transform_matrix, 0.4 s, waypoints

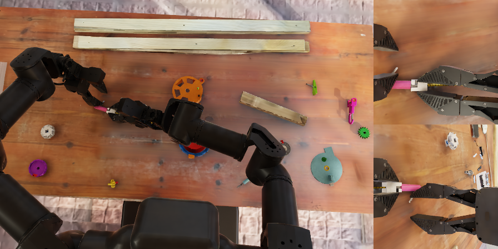R 423 269 23, 18 78 -60, 97 -22 0, 18. L 479 326 20, -5 -26 -97, -98 20 0, 39. Camera 141 -22 1122, 22 2 -97, 7 -100 0
right matrix: 0.133 0.975 0.179 0.423 0.590 -0.223 0.776 0.269 0.797 0.002 -0.604 0.023; gripper: 0.018
left matrix: -0.197 -0.979 -0.051 0.479 -0.945 0.203 -0.256 0.326 0.261 -0.002 -0.965 0.020; gripper: 0.039

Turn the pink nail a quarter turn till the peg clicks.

right matrix: 0.129 0.974 0.184 0.424 0.588 -0.225 0.777 0.269 0.798 0.008 -0.602 0.024; gripper: 0.040
left matrix: -0.198 -0.979 -0.053 0.479 -0.944 0.205 -0.257 0.325 0.262 -0.001 -0.965 0.019; gripper: 0.040
